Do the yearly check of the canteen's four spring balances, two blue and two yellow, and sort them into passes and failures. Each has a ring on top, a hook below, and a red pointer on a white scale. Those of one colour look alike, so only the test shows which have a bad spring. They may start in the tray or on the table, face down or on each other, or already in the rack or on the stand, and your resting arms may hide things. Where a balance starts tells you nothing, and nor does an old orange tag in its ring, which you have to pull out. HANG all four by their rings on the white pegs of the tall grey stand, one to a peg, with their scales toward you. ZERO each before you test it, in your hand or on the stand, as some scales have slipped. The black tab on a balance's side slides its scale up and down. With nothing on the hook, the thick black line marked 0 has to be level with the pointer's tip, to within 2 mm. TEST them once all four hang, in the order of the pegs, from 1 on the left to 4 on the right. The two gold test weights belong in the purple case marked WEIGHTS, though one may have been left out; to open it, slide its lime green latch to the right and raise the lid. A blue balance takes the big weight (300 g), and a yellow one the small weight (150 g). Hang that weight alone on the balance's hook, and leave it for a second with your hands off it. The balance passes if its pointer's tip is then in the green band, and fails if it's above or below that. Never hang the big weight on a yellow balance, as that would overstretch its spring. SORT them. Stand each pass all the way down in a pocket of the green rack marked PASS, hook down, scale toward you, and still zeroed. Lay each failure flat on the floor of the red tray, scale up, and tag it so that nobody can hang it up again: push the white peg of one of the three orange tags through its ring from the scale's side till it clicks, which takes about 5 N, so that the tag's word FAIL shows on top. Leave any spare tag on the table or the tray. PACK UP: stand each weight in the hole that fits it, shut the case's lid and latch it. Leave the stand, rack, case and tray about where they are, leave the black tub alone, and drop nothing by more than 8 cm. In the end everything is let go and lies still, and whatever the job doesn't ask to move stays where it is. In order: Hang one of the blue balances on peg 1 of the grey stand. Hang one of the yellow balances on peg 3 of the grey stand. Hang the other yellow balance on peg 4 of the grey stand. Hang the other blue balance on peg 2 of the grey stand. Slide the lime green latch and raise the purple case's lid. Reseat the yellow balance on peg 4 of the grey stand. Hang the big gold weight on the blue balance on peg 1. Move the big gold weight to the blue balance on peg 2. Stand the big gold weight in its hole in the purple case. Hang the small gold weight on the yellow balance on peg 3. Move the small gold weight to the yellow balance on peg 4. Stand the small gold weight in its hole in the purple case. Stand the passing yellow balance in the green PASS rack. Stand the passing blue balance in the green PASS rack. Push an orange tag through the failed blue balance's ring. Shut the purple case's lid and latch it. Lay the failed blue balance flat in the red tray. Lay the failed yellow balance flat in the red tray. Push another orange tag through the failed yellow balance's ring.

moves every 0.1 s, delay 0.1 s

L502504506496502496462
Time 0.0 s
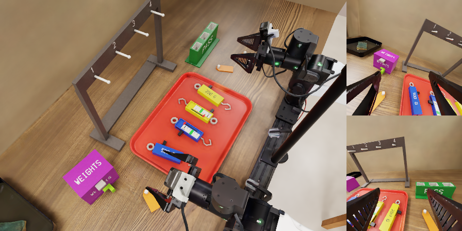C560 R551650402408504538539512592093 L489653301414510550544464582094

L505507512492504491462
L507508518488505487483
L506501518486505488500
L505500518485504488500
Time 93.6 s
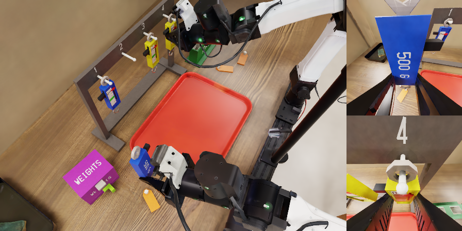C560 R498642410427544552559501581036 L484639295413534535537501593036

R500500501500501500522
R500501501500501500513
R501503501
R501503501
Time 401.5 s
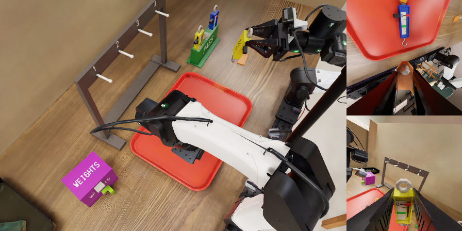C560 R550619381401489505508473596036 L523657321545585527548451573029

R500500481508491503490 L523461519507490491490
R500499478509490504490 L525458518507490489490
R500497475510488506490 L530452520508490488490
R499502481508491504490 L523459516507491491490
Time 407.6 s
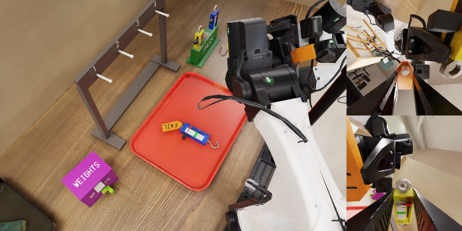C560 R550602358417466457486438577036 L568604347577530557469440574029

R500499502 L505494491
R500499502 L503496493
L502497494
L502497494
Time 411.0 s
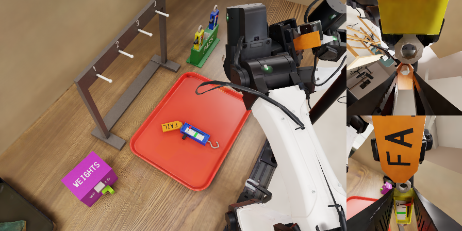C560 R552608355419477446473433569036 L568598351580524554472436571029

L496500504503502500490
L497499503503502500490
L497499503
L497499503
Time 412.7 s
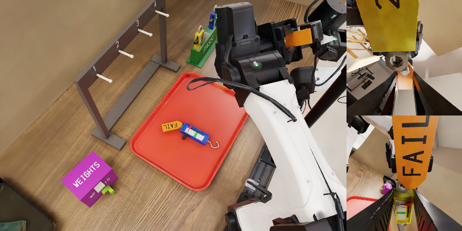C560 R552607355419477446473433569036 L565598353581521555472432568029

L494515502497499498490
L496516501496500498490
L496516500496500498490
L495517501496500498490
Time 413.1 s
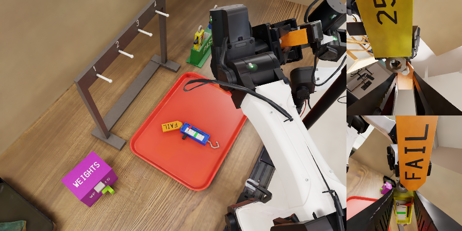C560 R552607355419477446473433569036 L563598354581520556471431566029

L494518501496500498490
L495517501496499498490
L496517501496499499490
L497518502495498499490
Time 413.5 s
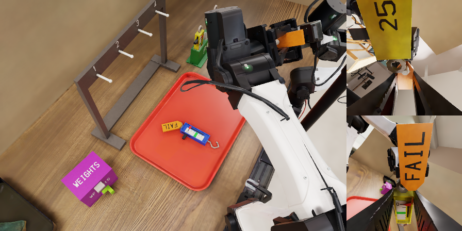C560 R552607355419477446473433569036 L562599354582518555471430566029

L497518502494498499490
L497518502494498499490
L497517502493497499490
L497516502494497500490
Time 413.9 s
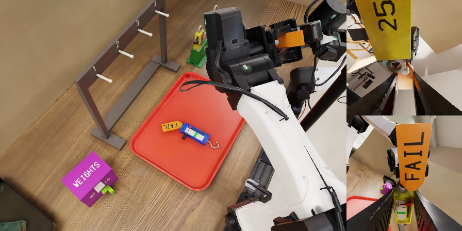C560 R552608355419478446472433569036 L562599353582517554471430565029

R500498500 L498514502494498500490
R500497501 L498512503495498500490
R500496501 L498511503496498500490
R500496501 L498510503496498500490
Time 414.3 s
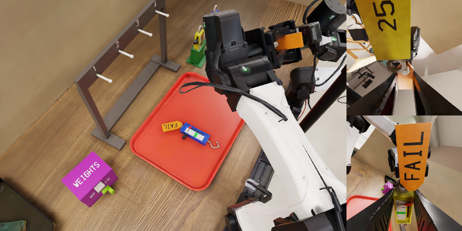C560 R552609355419479445471433569036 L562600353582518554471431566029

R500494502 L498509503496498500490
R500494502 L499509503496498500490
R500494502 L499509503496498500490
R500494502 L499509503496498500490
R500494502 L499509503496498500490
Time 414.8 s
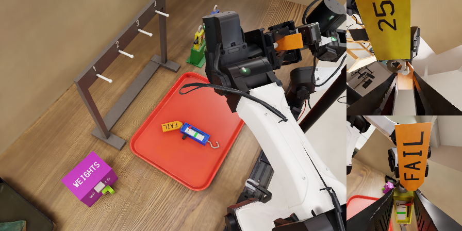C560 R552609354420479444470434569036 L562600353582518554471431566029

R500495502 L499509503495498500490
R500495502 L499509503495498500490
R500495502 L499509504496498500490
R500495501 L499509504496498500490
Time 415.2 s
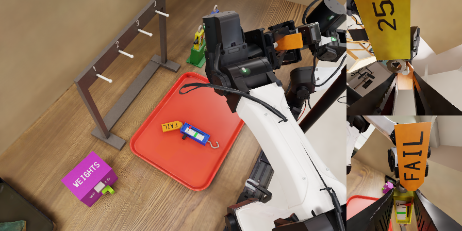C560 R552609354419479445471434569036 L562600353582517555471430565029

R501496501 L499509503495498500490
R501497501 L499510503495498500490
R501497501 L499510503495498500490
R501497500 L498513503495498500490
R501497500 L498516503495498500490
R501497500 L498516503494498499490
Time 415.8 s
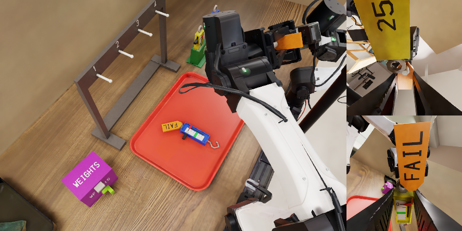C560 R552609355419478445471434569036 L562600353582517555472429565029

R501497500 L497517503494498499490
R501497500 L496519503494498499490
R501497500 L496519503494498499490
R501497500 L497521502493499499490
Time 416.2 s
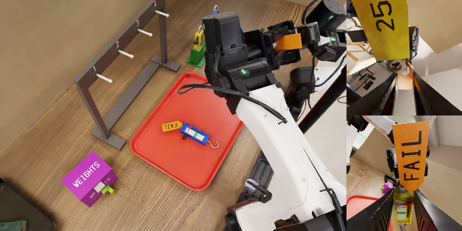C560 R551609355419479446471434569036 L561600353581517556472428563029

R501496500 L497522502493499499490
R501496500 L497522502492498498490
R501496500 L497522503491498498490
R502496501 L497521503490498497490
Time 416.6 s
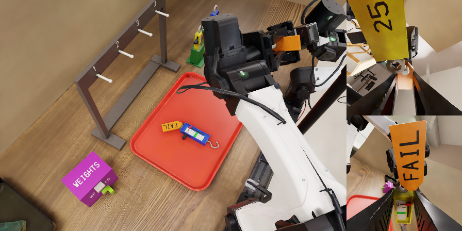C560 R551610355419479445470434569036 L561601353582516555473426561029

R501496501 L497521503490498497490
R502496501 L497521503490498497490
R501496501 L497521503490498497490
R501496501 L497521504490498497490
R501496501 L497521504490498498490
R501496501 L497521504490497498490
R501496501 L497521504490497497490
R501496501 L497521504489497497490
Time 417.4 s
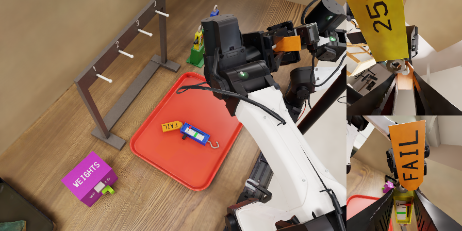C560 R551610355419479445470434569036 L561601353582516555474425561029

R501496500 L497521503489497497490
R501497500 L497521503488497497490
R501497500 L497521503488497497490
R501497500 L497521503488497497490
R501497500 L500500500500500500490
R501497500
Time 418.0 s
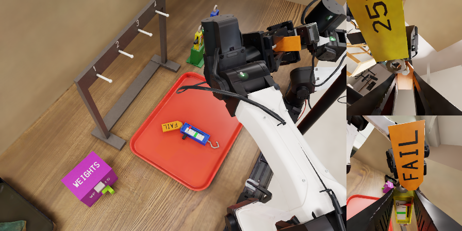C560 R551610355419479445470434569036 L561601353582516555474424560029

R501498500 L500504500
R500502500 L499509502495499499490
R499503500 L498510503494498499490
R499504500 L498510503494498499490
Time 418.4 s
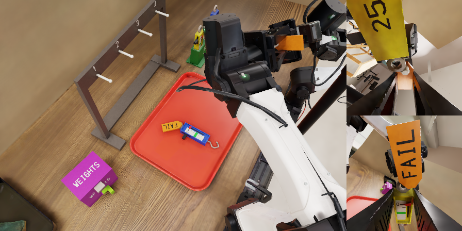C560 R552608355419478445472433569036 L562599352583514555476422557029

R499503500 L498510503494498498490
R499503500 L501509503493498498490
R499503500 L504508503492498498490
R499504499 L506508503492498498490
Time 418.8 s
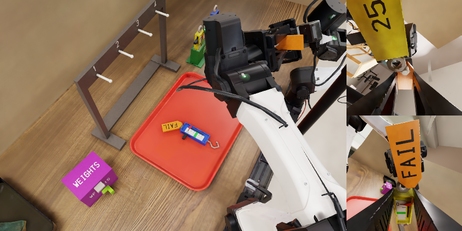C560 R551607355418477447473434570036 L562599352583514555476422557029

R500507496501497498490 L507509505487497498490
R498522490503492493490 L506505507484496500490
R498521490503493494490 L504505508482495500490
R497519492502494494490 L504504509485496501490
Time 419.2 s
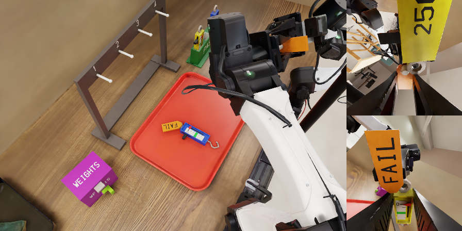C560 R553603357418473450479433571036 L564600351583518553474430566029

R496518494502496495490 L502503510492496502490
R497517495502496495490 L499501511497496503490
R497516496502497496490 L499501510498497502490
R498514495501497497490 L499501510498497502490
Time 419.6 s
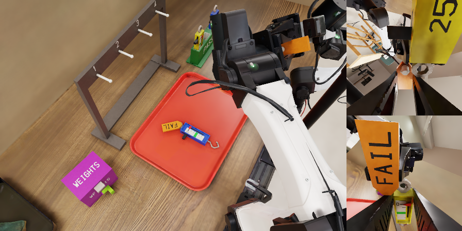C560 R552604357417474450477434571036 L565601351582523552472437573029

R499512495501497497490 L499500509499498502490
R500509496501497498490 L500498507
R501505496501497499490 L499495505
R501502497 L499494503
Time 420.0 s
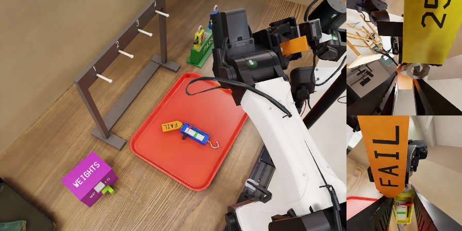C560 R551607356417477449475434571036 L565603352582525552472439574029

R501500498 L499494502
L501494499
R498499504 L502493497
R496500506499504500490 L504490494503503499490
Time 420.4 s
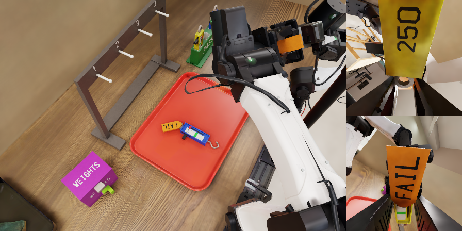C560 R553608354421478443471432568036 L564604355579528555471439574029

R496500506499504500490 L504490494503503499490
R496500505499504499490 L504492494503503498490
R496501505499503499490 L504493494502503498490
R497500504 L504494495502502499490
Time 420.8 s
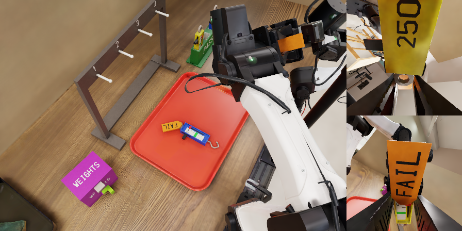C560 R553607354420477444472432568036 L564603355579527554471439573029

R498500502 L503495496
R499500502 L502496496
L502498498
hold
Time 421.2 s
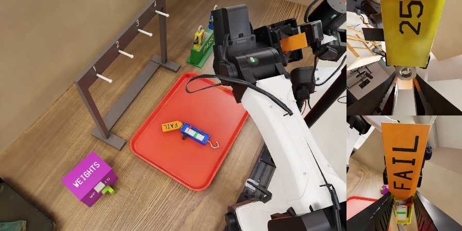C560 R552607355419477445473433569036 L565602353580526554471438573029

hold
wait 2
L498504501501500499490
L495506503503499499490
L495509501
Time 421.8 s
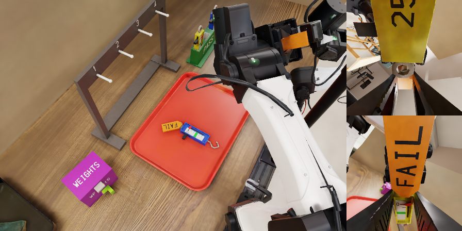C560 R552607355419477446473433569036 L565600354581524554473433569029

L495512501500499498490
L493512502502498497490
L493512501500498497490
L495511499497498497490
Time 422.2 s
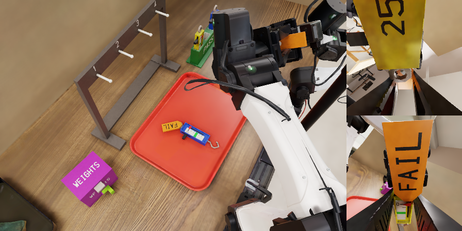C560 R552607355419477446473433569036 L564602355581520556472430566029

L496509500496499498490
L496508500497499499490
L495508500497499499490
L495508500497498499490
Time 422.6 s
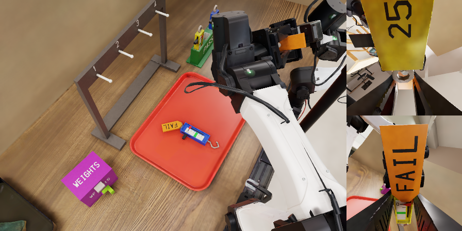C560 R552607355419477446473433569036 L564602355581519556471431566029

L497507500
L498506500
L499502500
hold
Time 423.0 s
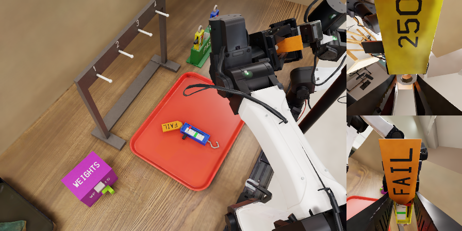C560 R552608355419477446473433569036 L563604355581520556470433567029

hold
hold
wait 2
L496500500
L494500499
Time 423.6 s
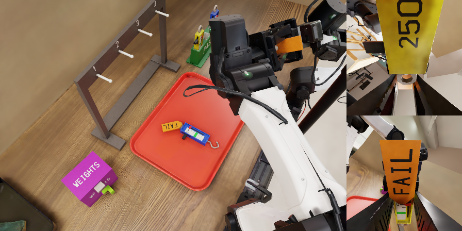C560 R552608355419477445472433569036 L563604354580520556470433568029

L493499499
L496498499
L498497500
R499498501 L499496500
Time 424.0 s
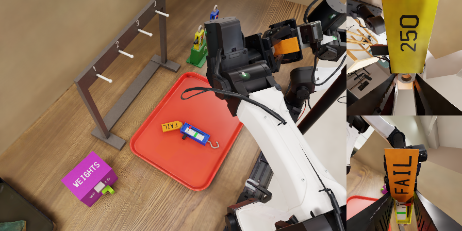C560 R552608355420478445471433568036 L561605354580521557469434568029

R499498501 L499496501
R499498501 L499496501
R499498501 L499496501
R499498501 L499496501
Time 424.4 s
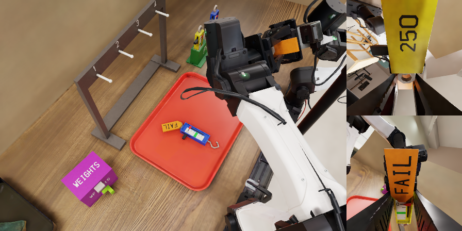C560 R552608355420478445471433568036 L561605354580521557469434568029

R500498501 L499496500
L500496500
L500496500
L500497500
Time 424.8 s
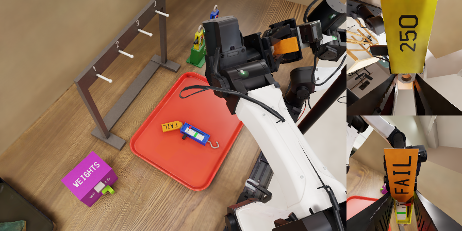C560 R552608355419478446472433569036 L561604354580521556469433568029

L500498500
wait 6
R503502502
R506503504
R508503505
R508504506 L498499499
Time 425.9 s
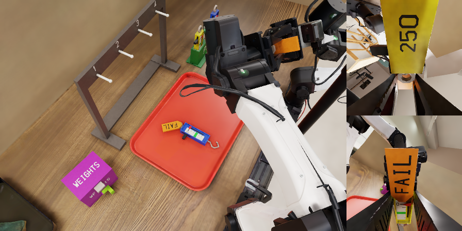C560 R553607355420478445472432568036 L562604354581520555471433568029

R507506507 L496499499
R507507508 L495499499
R505507508498502499490 L492499499500497501490
R503506507498503499490 L490498498500496501490
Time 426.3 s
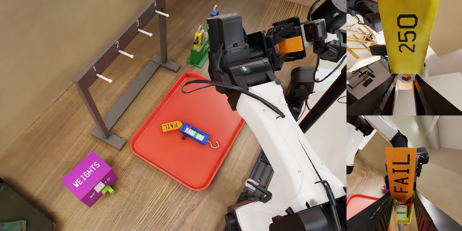C560 R555608356421478443471432567036 L564604355583520552472433569029

R501505506498503499490 L489497497500495501490
R501505505498503499490 L488497497500494501490
R500506506498503499490 L488497497500494501490
R500506506498503499490 L488498497499494501490
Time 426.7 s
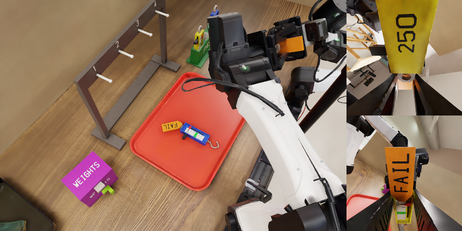C560 R556608356421478443471432567036 L565604355584519551474432568029

R500506505498503499490 L488498497499494500490
R499506506498503499490 L487498498499494501490
R499506506498503499490 L488498497499494500490
R499506506498503499490 L487498498499494501490
R499506506498503499490 L487499497499494500490
R499506506498503499490 L487498498499494501490
R499506506498503499490 L487499497499494500490
R499506506498503499490 L487498498499493501490
R500506502 L494504500498495501490
R500505501 L494504500498496501490
R500505501 L495504499498496501490
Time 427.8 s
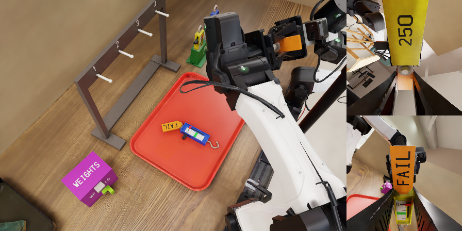C560 R556607357419477445473432568036 L563603354583519553472432568029

R500505501 L495504499498496501490
R500505501 L495504499498496501490
R500505501 L495504499498496501490
R500505501 L495504499498496501490
R500505501 L495504499498496501490
R500505501 L495504499498496501490
R500505501 L495503499498496501490
R500505501 L495503499498496501519
R500505501 L495503499498496501519
R499505501 L497503500499497501512
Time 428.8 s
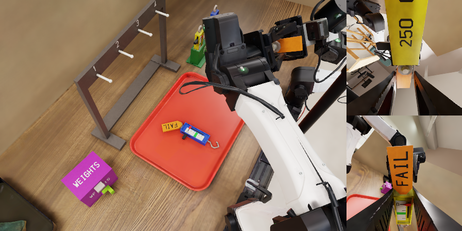C560 R556607357419476446474431568036 L561602354581519555471432567041

R497508501499499497490 L502505501
R497507501499499497490 L502507502
R498506500 L502506502
R499504499 L493505495
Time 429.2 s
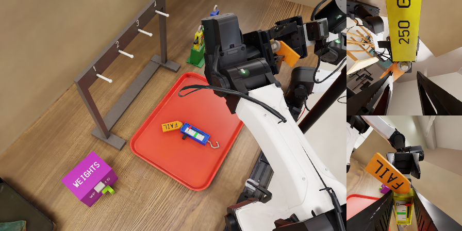C560 R556608358419476447475432569036 L560602354580520557470431566047

R499503498 L484503488
R499502498 L477500484501500505500
L475494484507500511500
L477497486512500520500
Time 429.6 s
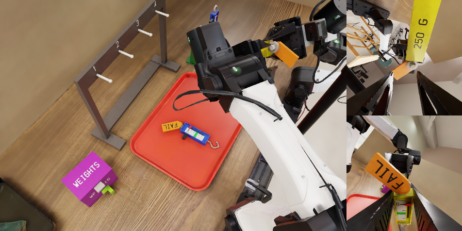C560 R556608358419477446473433569036 L555606348578526556466443575047

L478504487512499526500
L477511488510498530500
L475515487507497531500
L474515485505497532500
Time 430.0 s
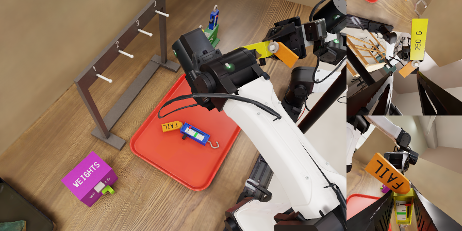C560 R556609358419477446473433569036 L549609343570539560476435572047

L473514483504497532500
R493506501500501494490 L472513482503496532500
R486512502499503488490 L471514481501496532500
R481517506500506484490 L470516479499496531500
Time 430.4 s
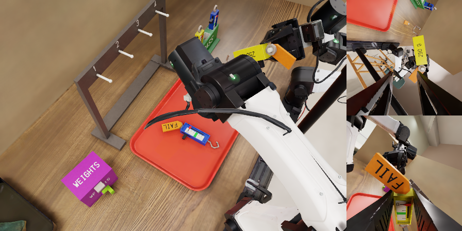C560 R553615358417486446464439571036 L540615337550558564494428569047

R482511509503510487490 L469519478497496529500
R482511512505512488490 L468521478496496528500
R482513514505513487490 L469522477495496528500
R481514516505513486490 L468521477495496528500
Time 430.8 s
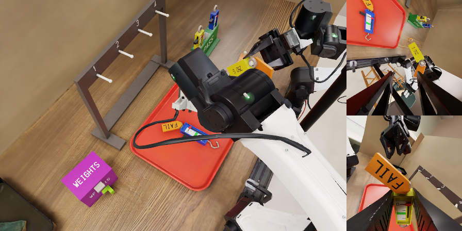C560 R547626359413508452455450574036 L531619330527571565509430571047

R481513516505513486490 L467519478495496529500
R482513516506512486490 L466518478494496529500
R483513515506512486490 L466518477493496528500
R483511515505511486490 L466517476493495528500
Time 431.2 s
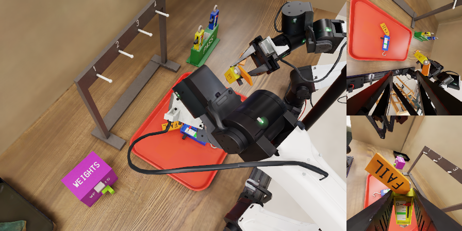C560 R542637363413531461451460578036 L521624323502577564524437574047

R483510515505511486490 L467516476493495528500
R482511515505512485490 L467516476492495528500
R482512514504511485490 L467516476492495527500
R482512515503512484490 L467516476491495526500
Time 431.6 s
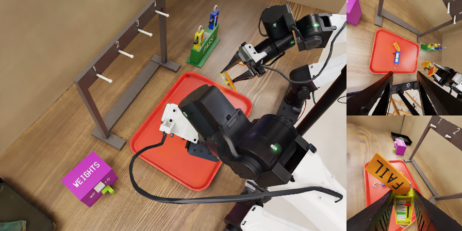C560 R537648366420554472450469581036 L512628317476575562535448578047

R482513515502512484490 L468516476490495526500
R481512513502512484490 L469515476490495526500
R481512513502513484490 L470515475490495525500
R481513512502513484490 L471515474489494525500
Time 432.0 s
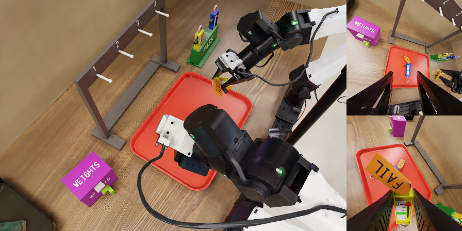C560 R534658370433571480451478585036 L503631311454568557541460582047

R480514512502513484490 L471515475489494525500
R480515512502513483490 L472515475489494524500
R480516511502513483490 L473515475488493524500
R480517510502512484490 L475514475488493524500
